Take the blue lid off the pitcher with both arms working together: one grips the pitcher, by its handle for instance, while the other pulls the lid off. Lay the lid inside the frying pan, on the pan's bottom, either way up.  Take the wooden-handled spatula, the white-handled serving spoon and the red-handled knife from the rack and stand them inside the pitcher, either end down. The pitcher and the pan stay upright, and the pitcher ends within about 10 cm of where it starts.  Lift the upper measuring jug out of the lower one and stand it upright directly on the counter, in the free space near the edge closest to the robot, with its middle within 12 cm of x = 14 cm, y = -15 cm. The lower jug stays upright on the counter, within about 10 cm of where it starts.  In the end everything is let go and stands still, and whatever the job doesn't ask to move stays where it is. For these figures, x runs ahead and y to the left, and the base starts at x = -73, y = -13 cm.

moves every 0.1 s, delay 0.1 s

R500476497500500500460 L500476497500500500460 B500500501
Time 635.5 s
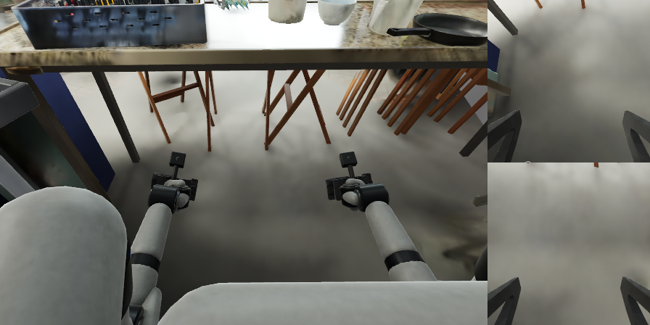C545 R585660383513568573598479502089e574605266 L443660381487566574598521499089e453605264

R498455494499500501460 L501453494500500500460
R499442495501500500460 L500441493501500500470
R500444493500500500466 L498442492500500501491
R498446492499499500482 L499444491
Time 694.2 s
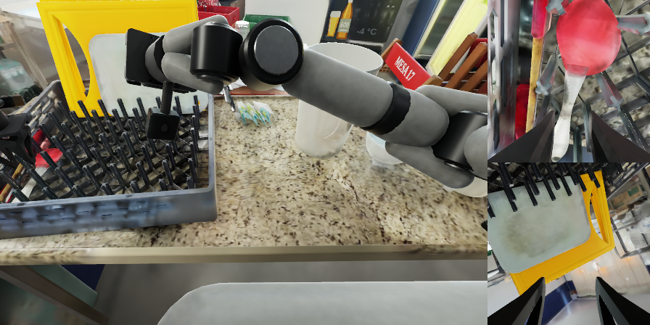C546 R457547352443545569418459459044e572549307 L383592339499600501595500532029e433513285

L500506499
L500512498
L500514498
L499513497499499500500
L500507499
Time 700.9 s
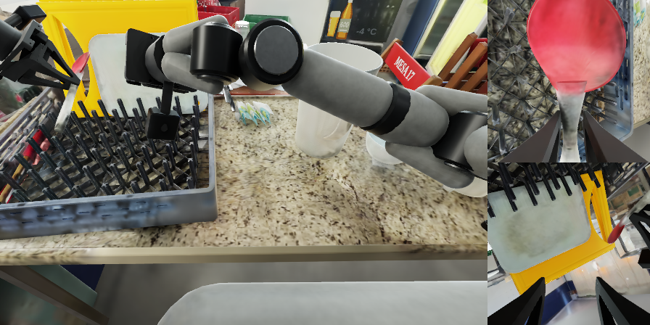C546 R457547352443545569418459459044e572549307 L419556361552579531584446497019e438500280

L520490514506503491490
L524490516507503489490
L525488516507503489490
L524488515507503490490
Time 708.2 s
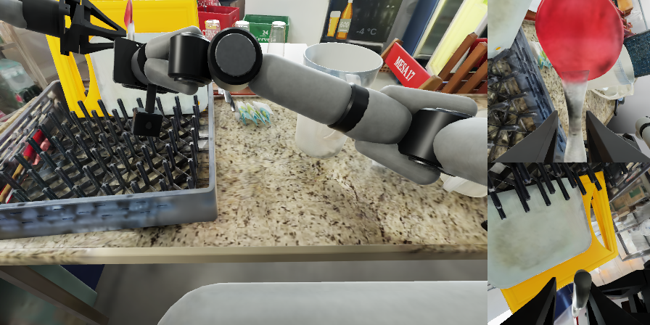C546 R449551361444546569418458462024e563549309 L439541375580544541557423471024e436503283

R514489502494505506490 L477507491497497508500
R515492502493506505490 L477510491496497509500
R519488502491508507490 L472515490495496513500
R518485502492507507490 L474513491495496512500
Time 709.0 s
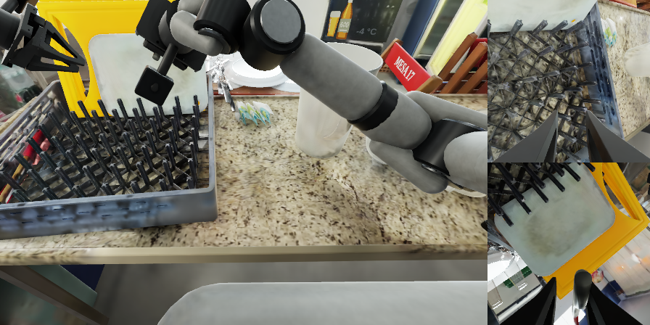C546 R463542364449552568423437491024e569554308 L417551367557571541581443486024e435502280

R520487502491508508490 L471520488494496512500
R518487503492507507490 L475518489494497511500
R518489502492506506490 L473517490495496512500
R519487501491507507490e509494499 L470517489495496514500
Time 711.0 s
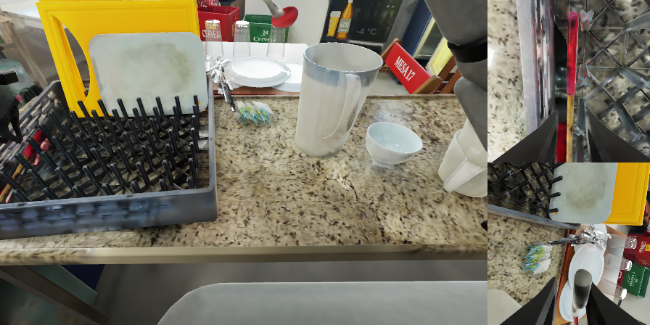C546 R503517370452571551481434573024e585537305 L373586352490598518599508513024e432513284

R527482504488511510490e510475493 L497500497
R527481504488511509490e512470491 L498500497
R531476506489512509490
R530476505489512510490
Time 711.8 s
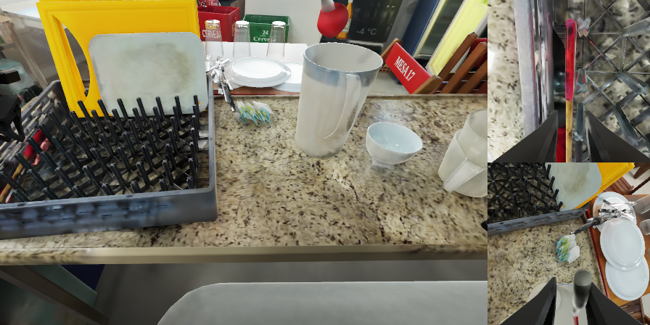C546 R526504374446574539522468592024e590519299 L373586352489598519599509512024e431513284

R517486502493507506490
R513487500495505504490e502477488
R511488500495505504490e502476487
R514487503497506503490
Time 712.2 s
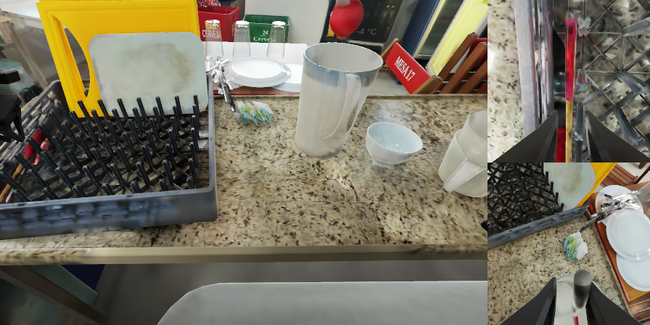C546 R532500374442574535532481593024e590513296 L373586352489598519599509512024e431513284

R511489502498505503490
R507493501497503502490
R505494500498502502490e500484490
R504493500499502501490e500482488
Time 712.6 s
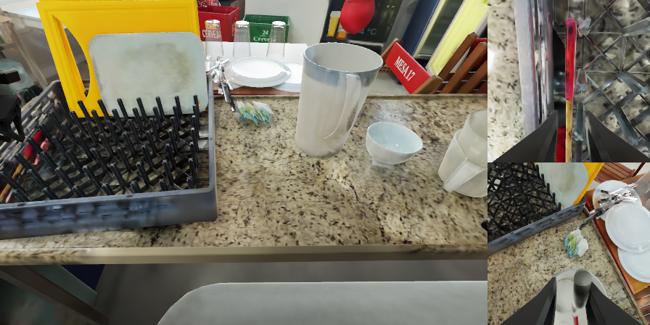C546 R536497375441573535539487591024e590508294 L373586352489598519599509512024e431513284

R507491500499503501490
R509490501499503502490
R506493500
R502496500e499490493
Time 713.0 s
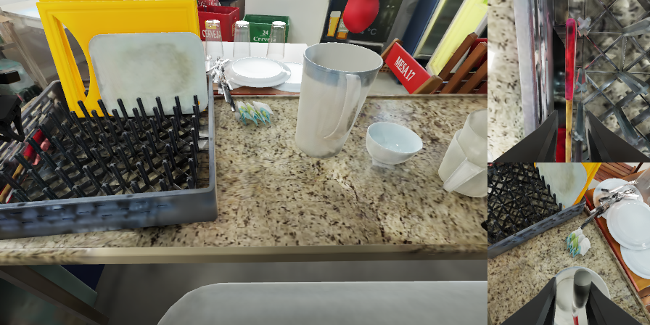C546 R538496376441573535541491591024e590503291 L373586352489598519599509512024e431513284

R500496499e499490493
R502495500
R502496501
R503497502
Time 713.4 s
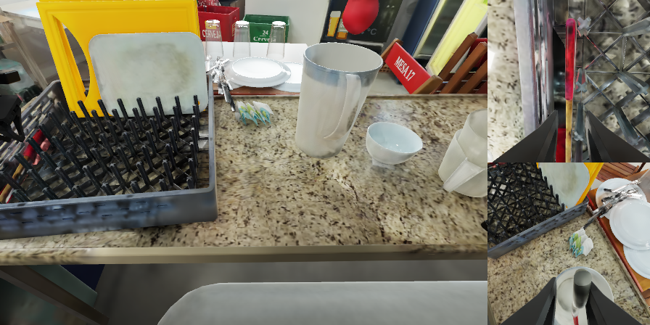C546 R538495375440573533541492591024e590501290 L373586352489598519599509512024e431513284

R501498501
hold
hold
hold
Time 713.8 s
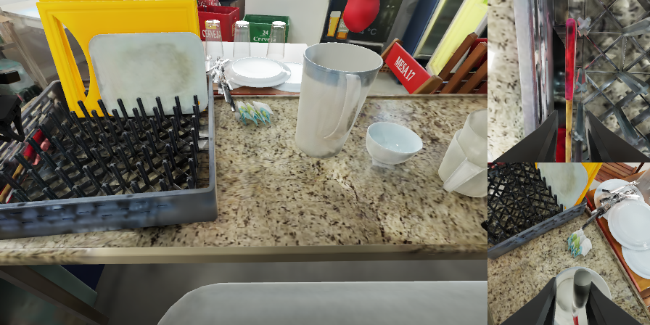C546 R538495375440573534541491591024e590501290 L373586352489598519599509512024e431513284

hold
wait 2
R501515502498501500490 L498503499
R502529504496501501490 L497508499
R501532503496500501490 L497508500
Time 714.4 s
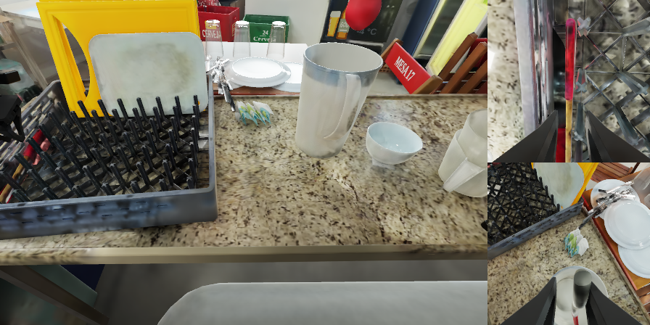C546 R539496376441573536542490590024e591502290 L373587352489598518599509512024e431513284

R502538505495500501490 L497509500501499500500
R501538504495500501490e509513500 L498508503
R500532502495500502490e507509499 L498506503
R502532503496500501490 L498504502
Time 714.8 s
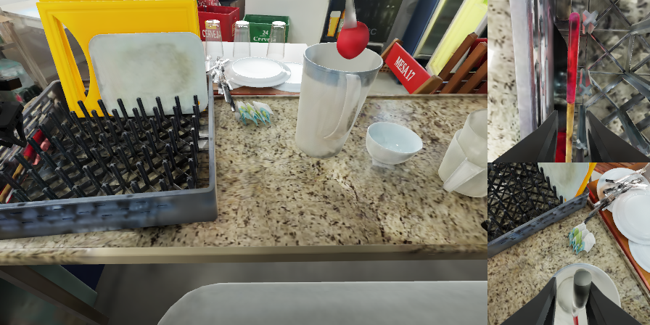C546 R539509378440574532543496590024e594508291 L372590351489598518599509514024e430515285

R502535504496499501490 L499503503
R500532503495499501490 L499502504
R500533504495500501490 L499501503
R500535504495499501490 L501500503
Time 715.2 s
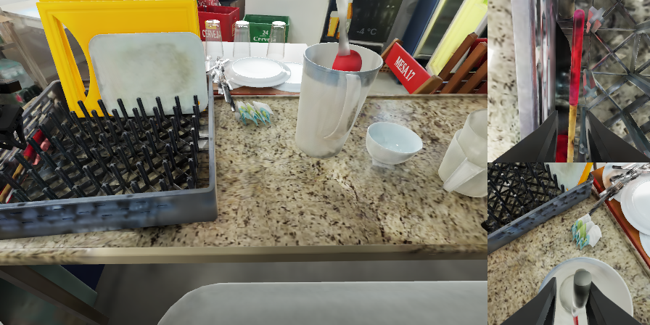C546 R541522380440575528544501590024e596514292 L371591351489598518599509515024e430516285

R498532502496498501490 L500500503
R499536502495499501490 L499499503
R499536503495499502490 L500499503
R499532502495499502490
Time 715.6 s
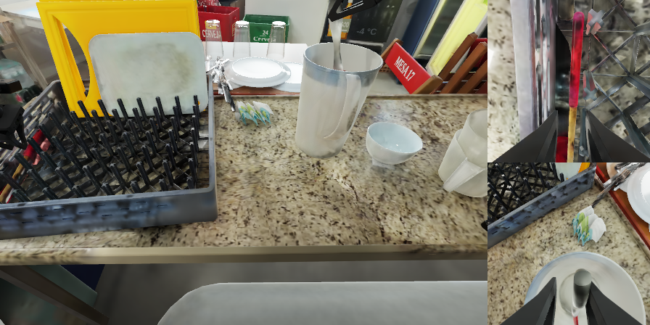C546 R541534382439575525543505590024e597520293 L371591352489598519599509514024e431516285

R498534502495499501490
R497536503496499501490
R497528502496500501490
R498525501497500501490
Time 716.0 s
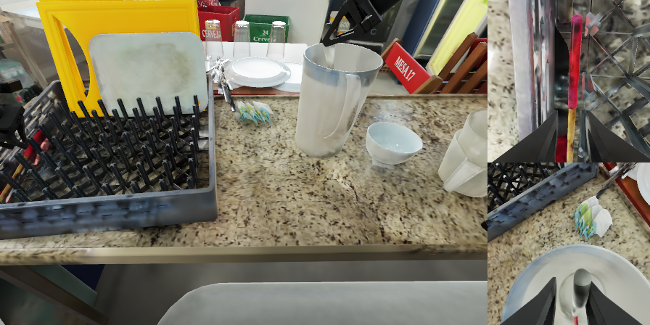C546 R542546383438576520542510590024e598525294 L371591352489598519599508514024e431516285

R498523501
R497523500
R497523498
R497520497
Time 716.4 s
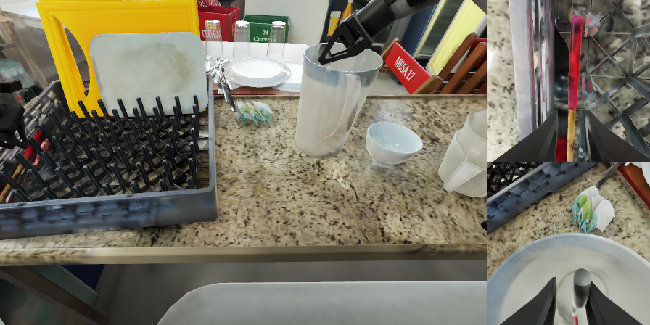C546 R542555384438576520543512589024e599530295 L371591352489598519599508514024e431516285

R497519497
R498515498
R498512498
R497506498499499501516
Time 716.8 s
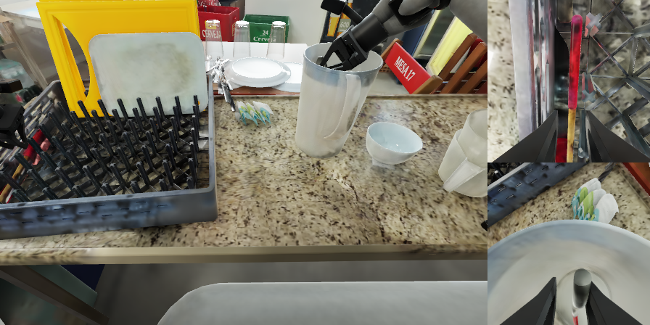C546 R542562384438576520543512589024e599534294 L371591352489598519599508514024e431516285

R497503498499499501516
R497501498499499501514
R497501498
R498499497
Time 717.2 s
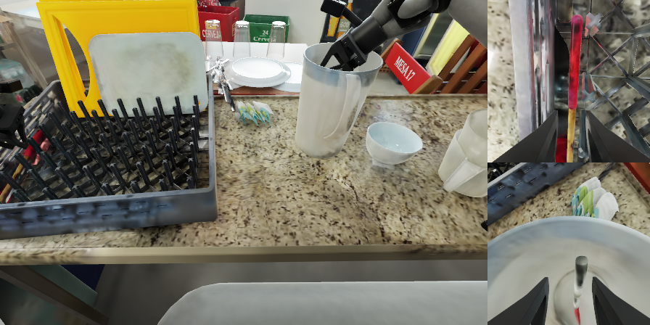C546 R542562384438576520543512589038e600534294 L371591352489598519599508514024e431516285

R499496497
R505487496
R510479495
R512468496500500500507
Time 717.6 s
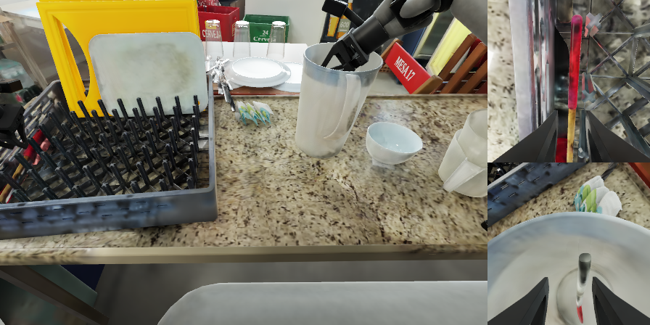C546 R543561383437576518542514590038e600533294 L371591352489598519599508514024e431516285

R511461497500500500507
R507472498
R505473498
R505470498
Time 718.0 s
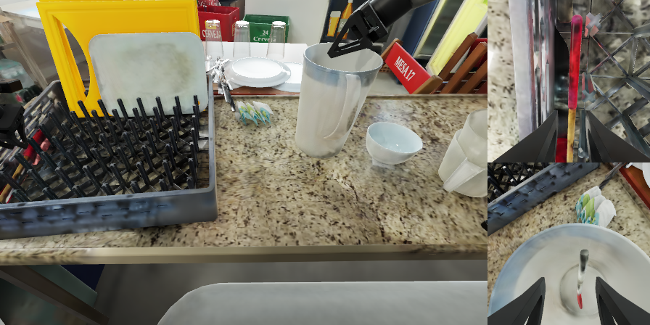C546 R546548382437575518541513590044e600526293 L371591352489598519599508514024e431516285

R505470499
R502472499
R500478499
R500483499
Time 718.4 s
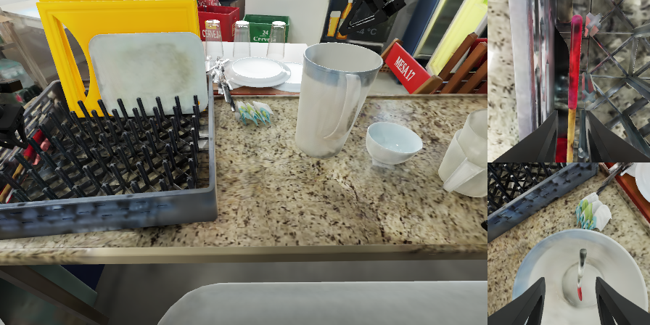C546 R549537382437576519542513590044e599520292 L371591352489598519599508514024e431516285

R499487498
R499489498
R500492499
R499494499
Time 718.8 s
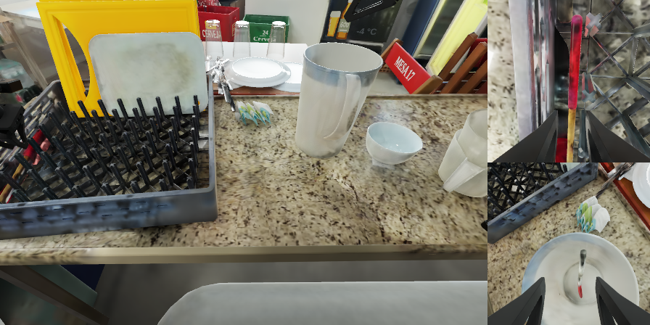C546 R549532382437576519542513590044e597516292 L371591352489598519599508514024e431516285

R499494499e496488497
R499493499e495486497
R499489500
R499490500
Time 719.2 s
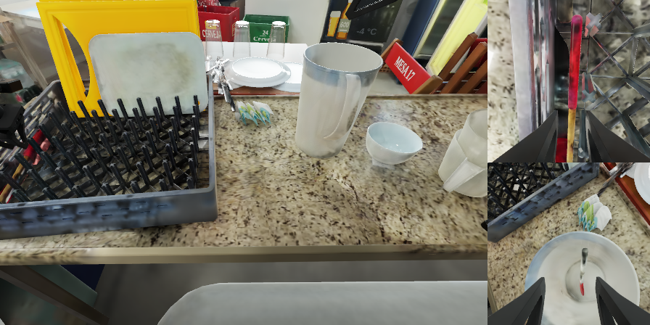C546 R550531381438576518542514589044e596513291 L371591352489598519599508514024e431516285

R498496499
R497499499
R498500499
R497500499
R498500499
R498499500
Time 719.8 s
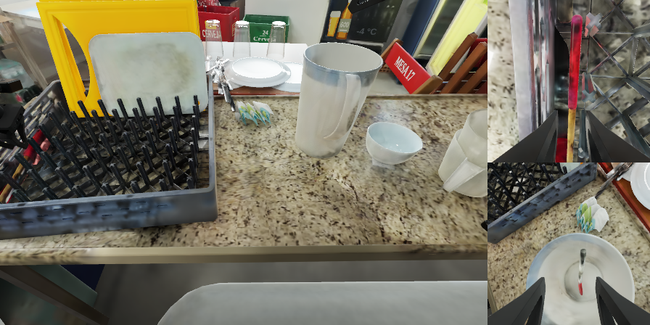C546 R550529381438576518543513589044e596512291 L371591352489598519599508514024e431516285

hold
hold
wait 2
L500504501
L500509502
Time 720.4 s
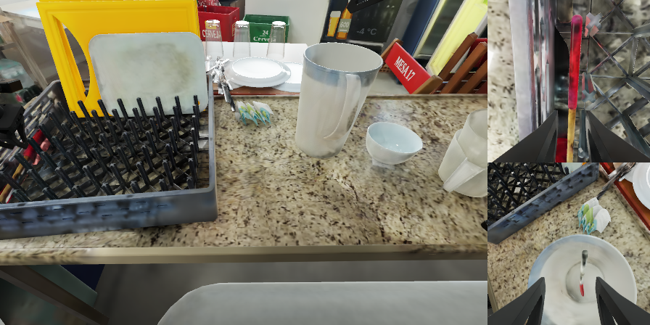C546 R549529381437576518542514590044e596512291 L371592352489598519599508514024e431516286

L500508501
L500507501
L498505502
L499506502
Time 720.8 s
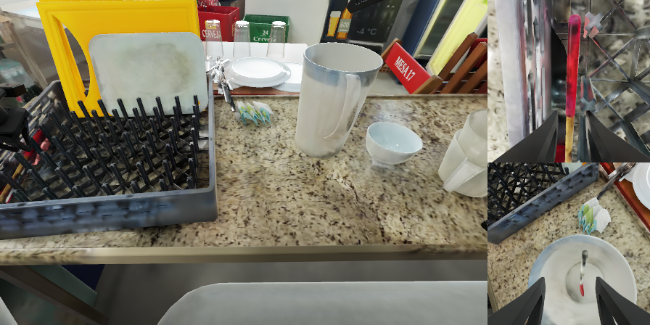C546 R549529381437576518542514590044e596512291 L371595353489598519599508514024e431518287

L500506501
L500505501
L500502501
L500501500
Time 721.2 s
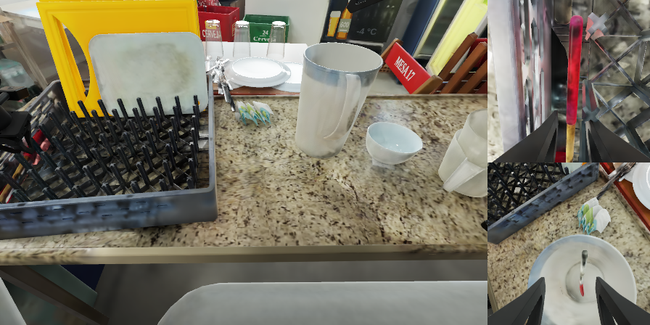C546 R549529381437576518542514590044e596512291 L371597353489598519599508514024e432519288

L500500501500501500476
L500500500500501500476
L500500500500500500490
L499499500500500500492
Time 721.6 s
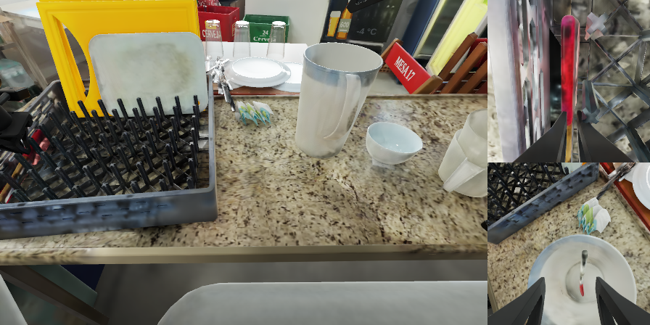C546 R549529381437576518542514590044e596512291 L371597354489598519599508513008e432520288

L499500500500500500492
L500500500500500500492
hold
hold
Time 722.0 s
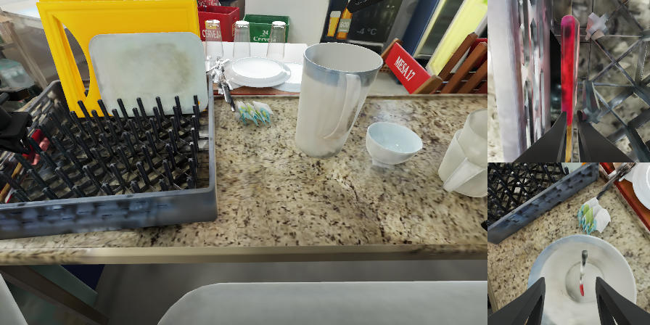C546 R549529381437576518542514590044e596512291 L371597353489598519599508513008e432520288

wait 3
L500499500
L500497500
L500496500
L500495500
L500495500
L500497499
L500498499
L500498500
L501498500
L501498499
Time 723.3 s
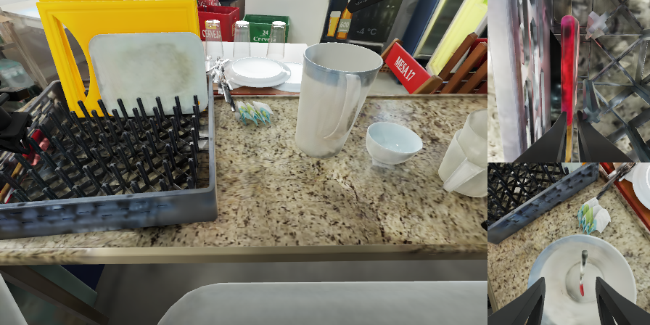C546 R549529381437576518542514590044e596512291 L371597353489598519599508513008e432520288

hold
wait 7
R490502495506496496500 L500486500
R480505490511491492500 L500474501
R476506487513489492500 L500464502
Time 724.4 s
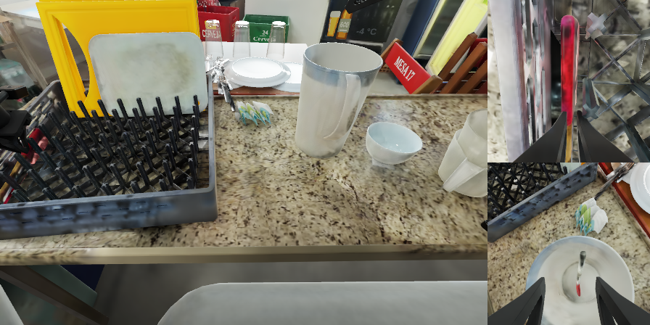C546 R546528380440577520539507592044e597512290 L371594353489598518599508513008e432518288

R482508490512492493500 L502462503
R492510494507496495500 L502471502
R488508492507494494500 L508473505502501497492
R483507491511492493500 L514470505502502494492
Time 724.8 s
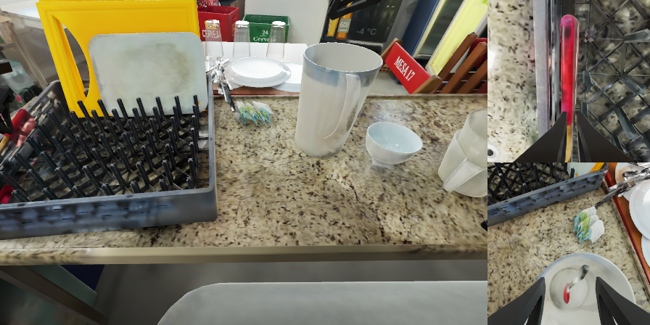C546 R538529376444579526527488595044e600514288 L371581353490598519599508513008e434513287

R486506492508494494500 L512476505502501495492
R490507494507495495500 L520479510504502493492
R489506495510494493500 L528482511504503489492
R486505492509494494500 L527485510504504490492
